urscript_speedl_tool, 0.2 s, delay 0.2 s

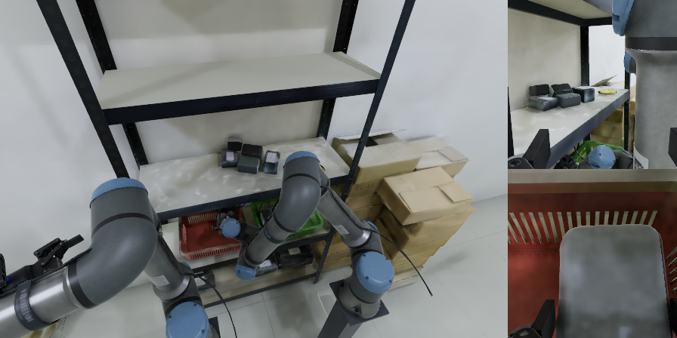R -132 1072 815, -15 76 64, 97 0 23, 85. L -420 580 364, 77 -7 64, 64 0 -77, 88. Camera 729, 0 65 76, 100 -1 0

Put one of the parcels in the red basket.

speedl(in_tool([0.005, 0.002, -0.048, 0.00, 0.00, 0.00]), a=5) # right
rq_move(0) # right
speedl(in_tool([0.000, 0.000, 0.000, 0.00, 0.00, 0.00]), a=5) # left
rq_move(0) # left
